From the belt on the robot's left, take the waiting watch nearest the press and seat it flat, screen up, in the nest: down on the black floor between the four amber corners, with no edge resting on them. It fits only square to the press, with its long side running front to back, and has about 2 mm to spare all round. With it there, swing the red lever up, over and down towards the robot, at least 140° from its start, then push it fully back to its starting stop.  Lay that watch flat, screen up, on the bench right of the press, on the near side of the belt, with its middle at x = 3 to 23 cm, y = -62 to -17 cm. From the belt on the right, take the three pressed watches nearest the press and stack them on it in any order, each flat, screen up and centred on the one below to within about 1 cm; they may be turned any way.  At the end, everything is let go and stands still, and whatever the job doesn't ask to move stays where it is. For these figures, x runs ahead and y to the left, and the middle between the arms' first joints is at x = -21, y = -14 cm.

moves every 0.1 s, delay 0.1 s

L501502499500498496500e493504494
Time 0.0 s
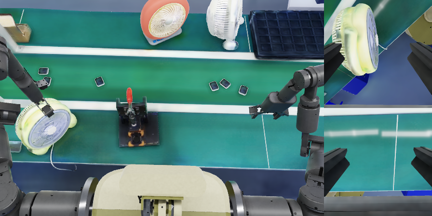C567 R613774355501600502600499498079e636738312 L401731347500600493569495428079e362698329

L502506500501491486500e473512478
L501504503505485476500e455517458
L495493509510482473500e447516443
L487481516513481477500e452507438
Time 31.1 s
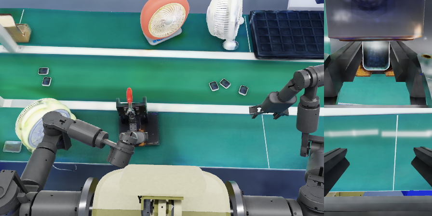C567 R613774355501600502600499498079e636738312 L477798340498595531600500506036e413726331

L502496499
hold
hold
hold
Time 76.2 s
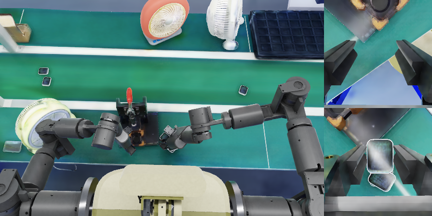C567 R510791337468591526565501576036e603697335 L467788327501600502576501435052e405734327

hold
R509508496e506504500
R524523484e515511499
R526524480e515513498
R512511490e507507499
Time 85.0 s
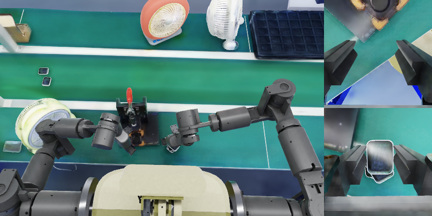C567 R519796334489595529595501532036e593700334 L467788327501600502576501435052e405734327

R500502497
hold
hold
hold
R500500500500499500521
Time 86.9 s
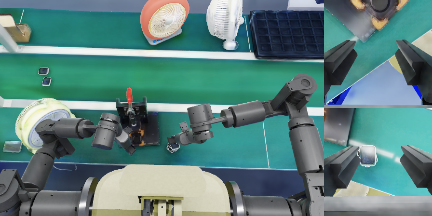C567 R526778336489595529595501533055e601691335 L467788327501600502576501435052e405734327

hold
hold
hold
hold
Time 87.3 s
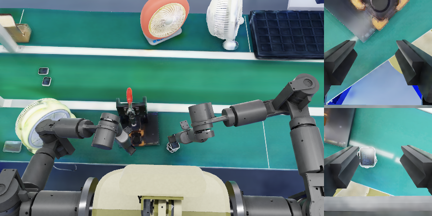C567 R526777336489595529595501533055e601690335 L467788327501600502576501435052e405734327

hold
hold
hold
hold
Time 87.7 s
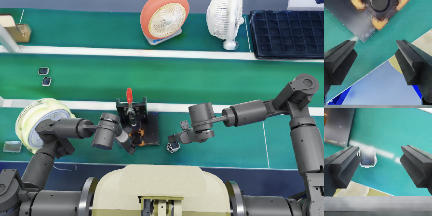C567 R526777336489595529595501533055e601690335 L467788327501600502576501435052e405734327

hold
hold
hold
hold
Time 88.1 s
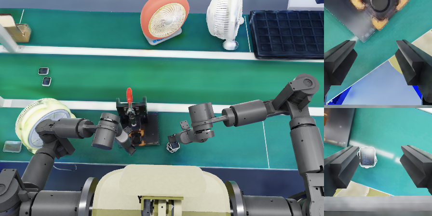C567 R526777336489595529595501533055e601690335 L467788327501600502576501435052e405734327

done
